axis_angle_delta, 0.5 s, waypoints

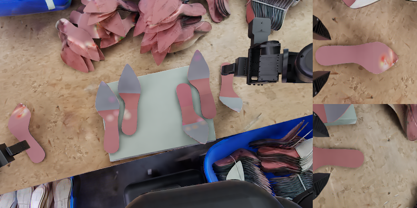R 413 -324 114, 33 -10 -94, -27 -96 1, 63. L 303 440 112, 31 10 -95, 31 -95 0, 56. Camera 165 17 760, 29 -6 -96, -21 -98 0

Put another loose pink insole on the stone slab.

right position: 0.0 -0.7 -10.2; rotation: 0.59 -0.40 -0.70 1.0; gripper: 6.8
left position: 0.0 0.0 0.0; gripper: 5.6
